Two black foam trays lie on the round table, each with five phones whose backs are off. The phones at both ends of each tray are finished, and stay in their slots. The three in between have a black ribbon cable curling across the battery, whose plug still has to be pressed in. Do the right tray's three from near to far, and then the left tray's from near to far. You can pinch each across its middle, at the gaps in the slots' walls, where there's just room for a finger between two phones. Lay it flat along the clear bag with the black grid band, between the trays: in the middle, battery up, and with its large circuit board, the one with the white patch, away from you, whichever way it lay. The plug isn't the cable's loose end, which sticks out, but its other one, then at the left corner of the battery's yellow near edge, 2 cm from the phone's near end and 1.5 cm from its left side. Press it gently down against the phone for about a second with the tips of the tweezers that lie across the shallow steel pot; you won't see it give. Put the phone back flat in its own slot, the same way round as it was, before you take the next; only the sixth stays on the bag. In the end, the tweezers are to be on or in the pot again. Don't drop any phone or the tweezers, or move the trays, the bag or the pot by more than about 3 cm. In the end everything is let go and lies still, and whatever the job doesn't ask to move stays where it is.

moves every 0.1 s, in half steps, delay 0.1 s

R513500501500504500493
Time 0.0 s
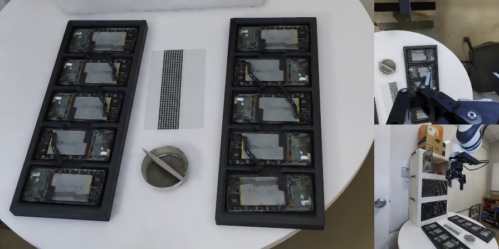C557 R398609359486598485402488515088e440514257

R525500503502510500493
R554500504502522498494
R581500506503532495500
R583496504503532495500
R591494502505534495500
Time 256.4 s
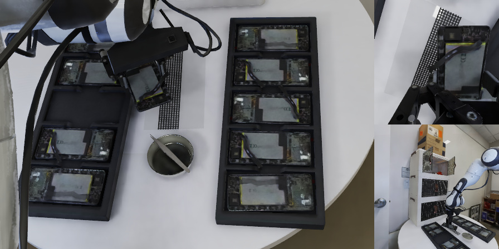C557 R450705409499600499408499462071e452560327

R451480482505444497490
R451480482505442497490
R451480482505442497490
R451482484505444497490
R451482484505444497490
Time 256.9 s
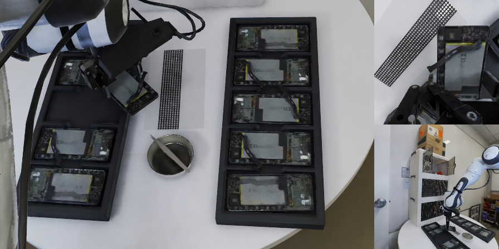C557 R440705406499600499426499432071e450559326

R451482484505444497490
R451482484505442497490
R451482484505442497490
R451482484505442497490
R449482485505444497490
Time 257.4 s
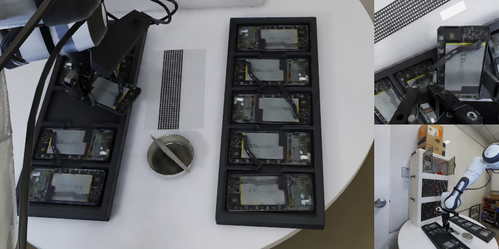C557 R429705404498600499454498411071e449558326

R454488486505448497490
R458496487505452497490
R475496491505466497490
R484506493505476495490
R489514498505482497490
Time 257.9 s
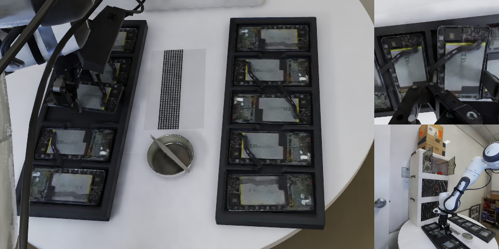C557 R421705401498600499481499402071e448558326

R490518500505484497490
R490520502505488497490
R491520506507490496490
R494520510507494496490
R496520511507494496490
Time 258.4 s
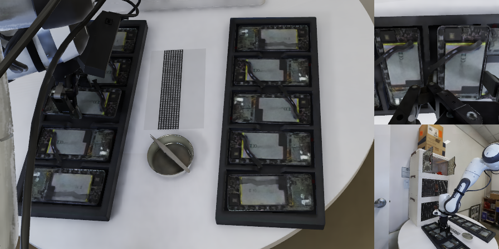C557 R420708399498600499487498401071e447560327

R499514513507496496490
R500512516507496496490
R502510518507496496490
R502508518507496494490
R502506520507496494490
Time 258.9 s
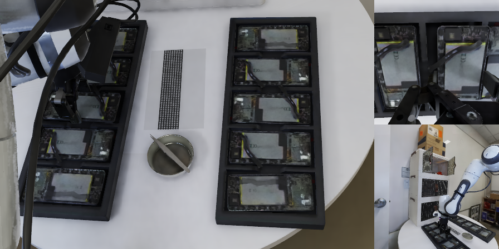C557 R419710398497600498488498401071e447561328

R502504520507496494490
R502504520507498494490
R502502520507498494490
R502502518507498494490
R500502516505498497490
R498502511
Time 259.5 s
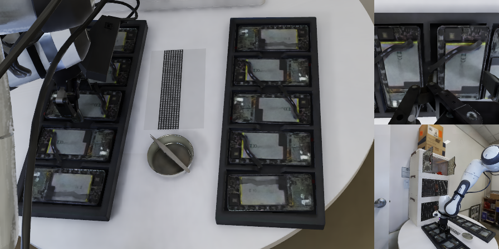C557 R420711400499600500490500401071e447562328

R499502506
hold
hold
hold
hold
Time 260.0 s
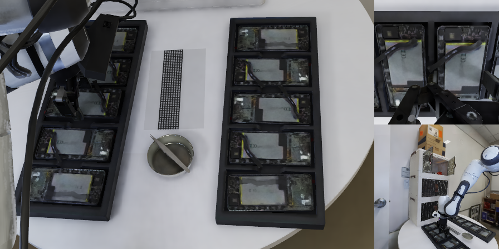C557 R420711401499600501490501401071e446563328

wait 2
R498504500
R499508504
R499514504
R498518502
R500514500
R500510498
R500504500
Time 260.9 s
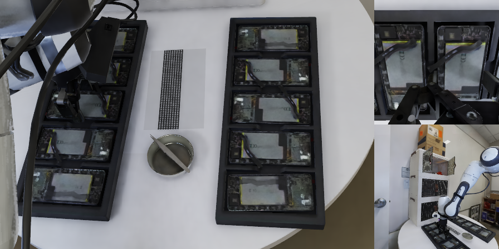C557 R420713401499600501489501401071e446564329

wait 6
R502504500
R502510498
R502508498
R500508498
R500504498500500500514
R498502500500500500511
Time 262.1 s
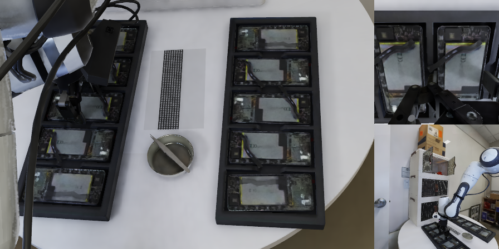C557 R420714401499600501489501401071e446565329

R498502500500500500511
hold
hold
hold
hold
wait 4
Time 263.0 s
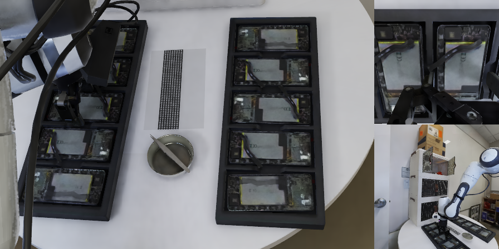C557 R420715401499600501489501401082e446565329

R502488502
R502476500
R501458504
R503442505
R506442525
R509450541
R511464557
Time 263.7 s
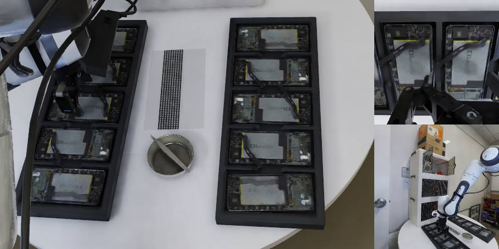C557 R420710405500600504489504401082e446563329

R510478563
R508492562495500503500
R502502547493500506500
R500508539493498506500
R499508531493498508500
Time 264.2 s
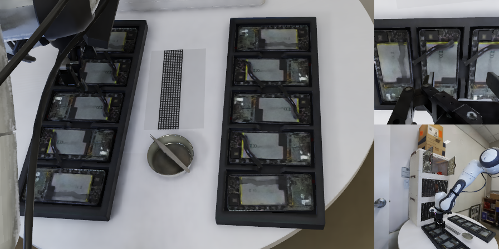C557 R423706416502600505488505401082e445566330

R498506529493498508500
R497502525493498508500
R496500519493498508500
R497504513493498508500
R496510509493498508500
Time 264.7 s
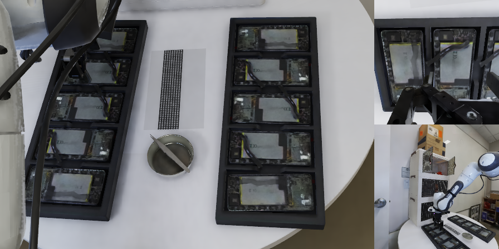C557 R424707422502600505489505401082e446571331

R495512505491498506500
R494512501491500506500
R494510499493500508500
R493506497493498508500
R493502495493498508500
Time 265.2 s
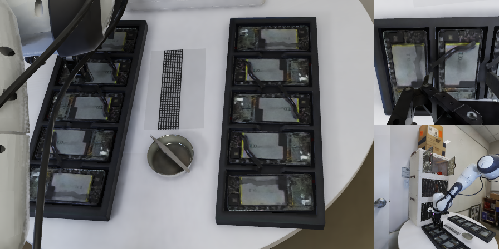C557 R424709423502600504488504401082e446574332

R493498495493498508500
R493496495493498508500
R494496493493498506500
R497498495495498505500
R499498496
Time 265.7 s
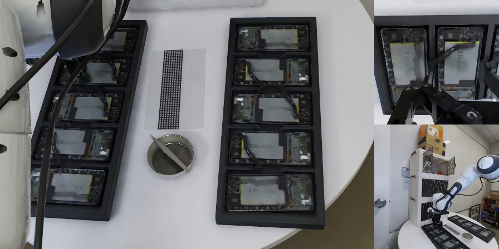C557 R423709423501600503489503401082e446574332

hold
hold
hold
hold
hold
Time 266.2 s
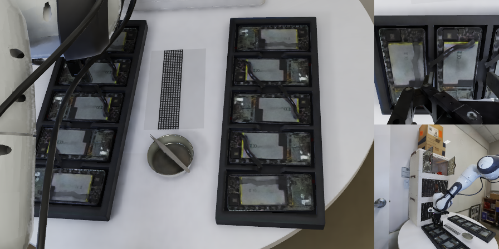C557 R423709423499600501489501401082e447575332

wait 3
R500510502
R498516502
R497522505
R497522505
R497522505
R497522505
R499522504
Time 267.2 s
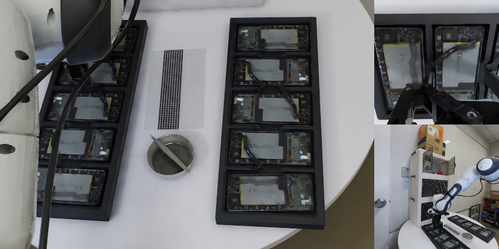C557 R423712422499600501489500401082e447577333

R499518504
R499514506
R500508508
R500504508
R500502508
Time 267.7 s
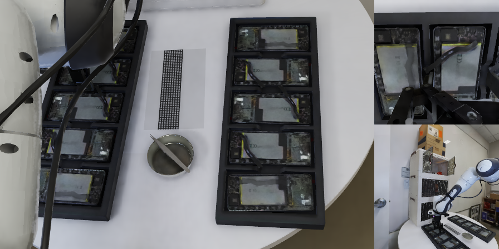C557 R423714422498600500489500401082e447579333

R500502508
R500502508
R501504506
R503504505
R503502503
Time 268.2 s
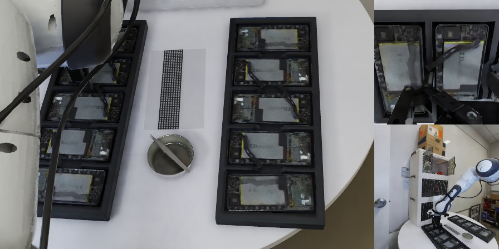C557 R422714423499600501489501401082e446579333

R502500502
hold
hold
hold
R502500500500500500467
R502500500500500500467
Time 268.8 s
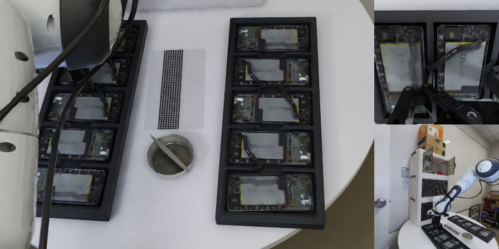C557 R423715423499600502489502401081e446579334

R502500500500500500469
R502498498500500500478
R501494496500500500478
R501494496500500500478
R499494496
R501494496
R501494496
R501494496
R501480496
R501466496
R503440495500502500490
R504418491498504500490
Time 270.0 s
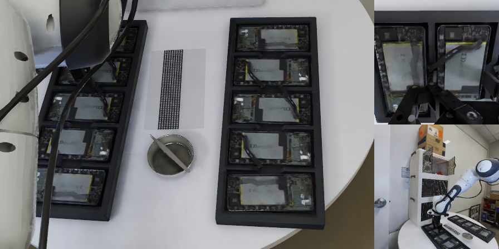C557 R423714424499600502489502401071e446578333

R515418482496514501490
R523426476496524501490
R537450463494538501490
R548470457492548502490
R554482455493554504490
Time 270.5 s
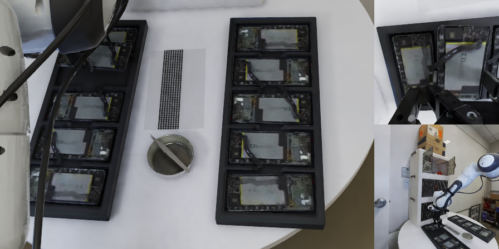C557 R426704426501600505479505402071e447572332

R554486457495558503490
R553486462495558505490
R551484464497558505490
R549484464497558505490
R549482464499558504490
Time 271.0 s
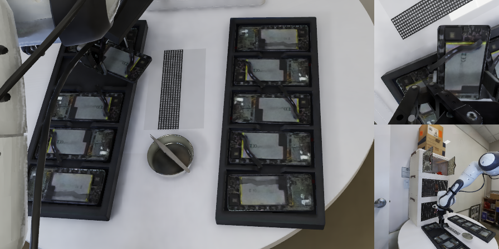C557 R436704422502600503448503415071e449568330

R548484465499558504490
R548484465499558504490
R548484465497560505490
R548484465497560505490
R548484465497560505490
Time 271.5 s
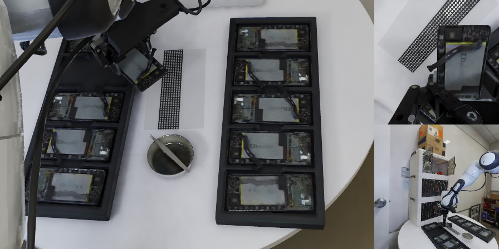C557 R446704420503600502422504438071e450566329

R548484465499558504490
R546484465499558504490
R546484465499558504490
R546486465499560504490
R546486465499560504490
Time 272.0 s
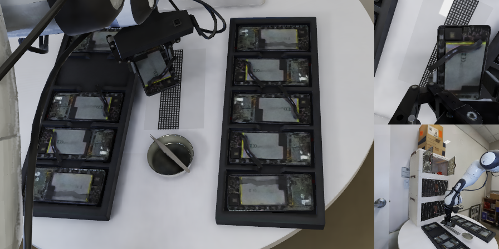C557 R456704418503600502405504468071e452564328

R542496466497556505490
R536506467497550507490
R524522470499540506490
R515534474499530506490
R508538480499522504490
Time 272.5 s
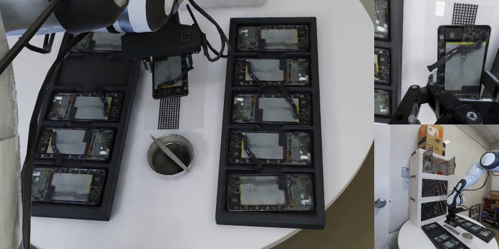C557 R465705415504600501400504497071e453563328

R500542484499516504490
R497538488499512504490
R496534493499508504490
R497526497499506504490
R496524499499506504490
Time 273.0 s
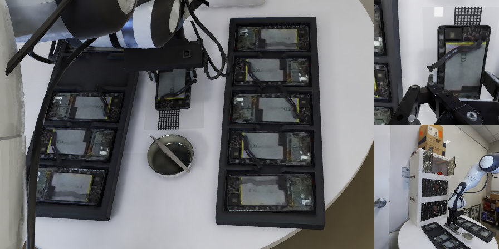C557 R466711413504600501400504503071e453567329

R497522503499506504490
R497524503499506504490
R497522503499506504490
R497520503499506504490
R497516503499506504490
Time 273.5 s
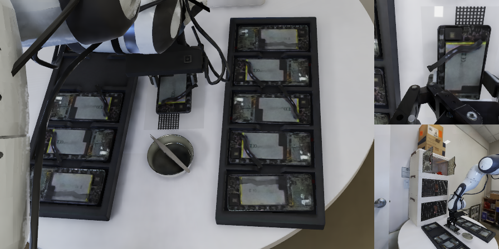C557 R466714413504600501400504503071e454569330

R497510503499506504490
R496508501499506504490
R496506501499504504490
R496506501499504504490
R496506499
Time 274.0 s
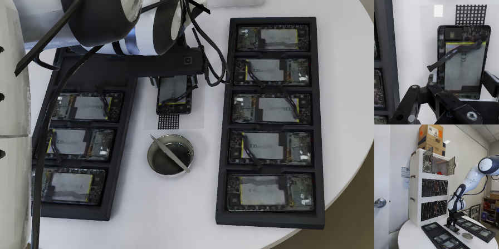C557 R466715413503600501400503504071e454570331

R498504498
hold
hold
hold
R498498498
R497498497
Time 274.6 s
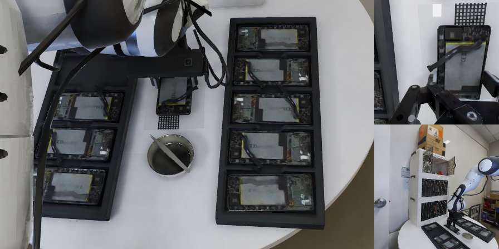C557 R466716413502600501400502506071e454571331

R497498497
hold
hold
hold
hold
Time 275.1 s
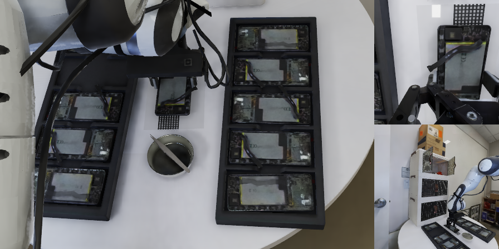C557 R465716413502600500400502505071e454571331

R500502500
R500506500
R500508500
R500510498
R500510498
R500508500
R500506500502500500514
R500506502502500500511
R500504502502500500511
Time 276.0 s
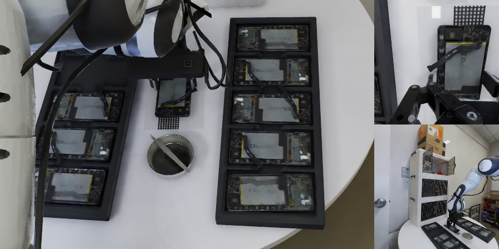C557 R465717412502600500400502505074e454571331

R500504502
R500504502
R500504502
R500504502
R500504502
hold
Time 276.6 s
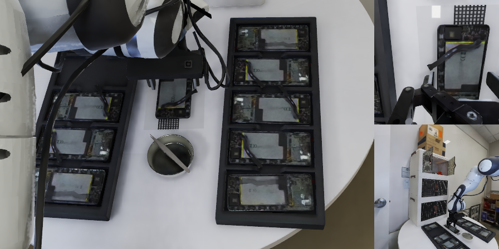C557 R465717412502600500400502505082e454571331

hold
hold
R500484500
R500468500
R501432494500498500500
R499398488500496500500
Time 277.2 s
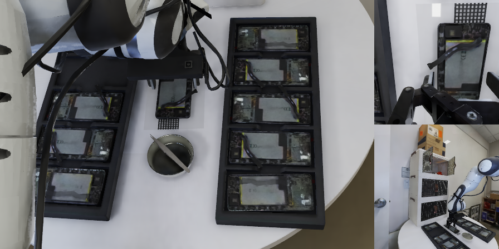C557 R465717413502600501400502505082e454570331

R497388460504484501460
R495390429504474501460
R492418397508462500460
R492444379510454500460
R489466367513448501466
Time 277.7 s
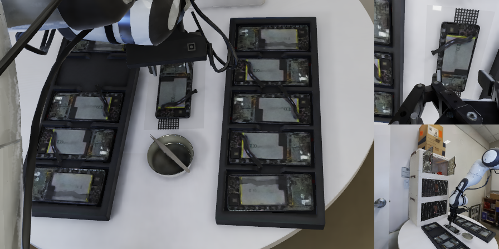C557 R465703411501600508400501492056e456559325

R488476363515446503475
R489478367515446503485
R492476371515444505494
R490474373515444505500
R491474377515444505500
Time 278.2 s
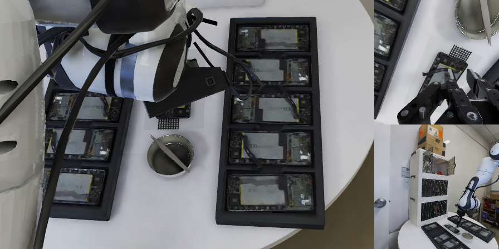C557 R464702392493598517408501460026e467550317

R490480381513448505500
R489488388514450507500
R488506408510460506500
R488520429507468505500
R487530450505478503500
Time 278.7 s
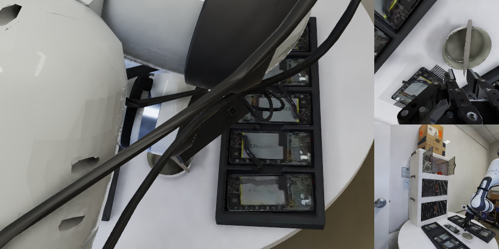C557 R464702375482596523423501436026e483548308

R483534469502486502500
R481534480502490502500
R486530485500494500500
R493524487
R500524492
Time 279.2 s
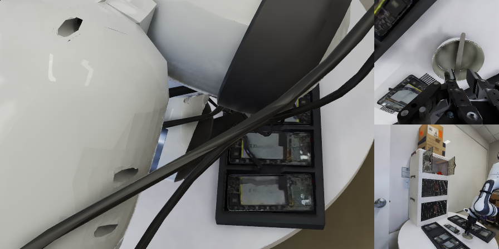C557 R462708371479595523428501431026e488553308

R503522493
R503524495499496496500
R501520494499496496500
R499518494499496496500
R499516494499496496500
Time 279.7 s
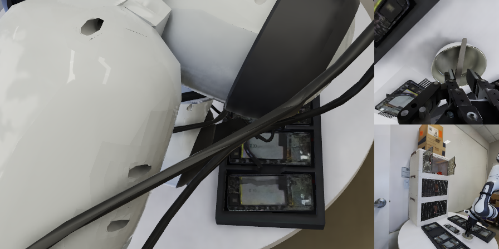C557 R462711371478595523428500431026e489555309

R499512496499496496500
R501510496499494494500
R501508494499494494500
R501506494499496494500
R499504494499496496500
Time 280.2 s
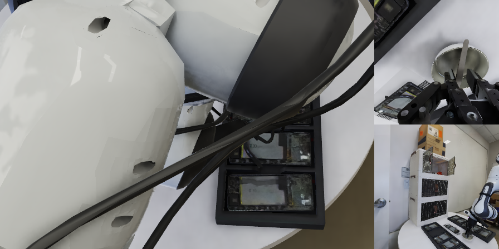C557 R462712371478595523428501431026e489557310

R501504494
R501502494
R499502496
R500500498
hold
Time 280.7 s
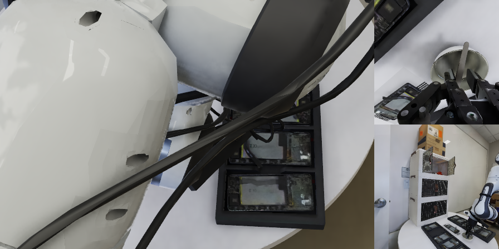C557 R462713370479595523430502429026e488557311

hold
hold
R502496500
R502496500
hold
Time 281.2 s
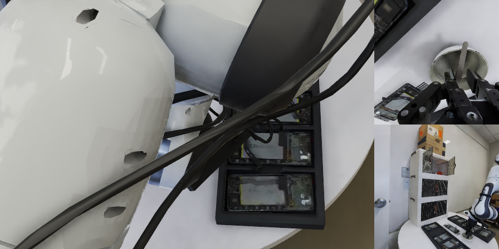C557 R462713370479595523429501430026e488557311

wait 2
R500496498500500500474
R500496498500500500474
R500498498500500500477
R500498498500500500486
R499498496500500500491
